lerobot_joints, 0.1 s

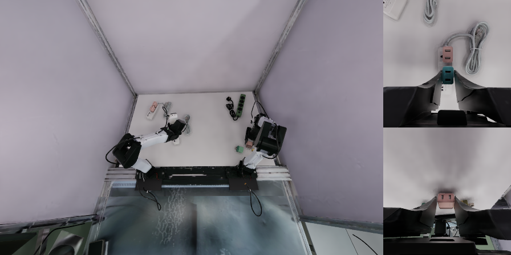R joints -24 97 53 -47 0 -7, 216 -408 22, 0 -1 -100, -29 -96 1, 41. L joints -43 86 45 -15 -37 -40, 301 144 83, 74 14 -65, 17 -98 -1, 26. Camera -190 -9 958, 50 3 -86, 0 -100 -4
{"right_j1.pos": -24.3, "right_j2.pos": 96.8, "right_j3.pos": 53.4, "right_j4.pos": -47.5, "right_j5.pos": -0.1, "right_j6.pos": -6.7, "right_grip.pos": 49, "left_j1.pos": -42.5, "left_j2.pos": 85.8, "left_j3.pos": 45.5, "left_j4.pos": -15.0, "left_j5.pos": -37.3, "left_j6.pos": -39.7, "left_grip.pos": 32}

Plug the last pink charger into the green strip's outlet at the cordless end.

{"right_j1.pos": -24.2, "right_j2.pos": 92.5, "right_j3.pos": 59.3, "right_j4.pos": -57.8, "right_j5.pos": -0.5, "right_j6.pos": -6.5, "right_grip.pos": 33, "left_j1.pos": -42.8, "left_j2.pos": 86.6, "left_j3.pos": 44.6, "left_j4.pos": -13.4, "left_j5.pos": -37.6, "left_j6.pos": -39.9, "left_grip.pos": 14}
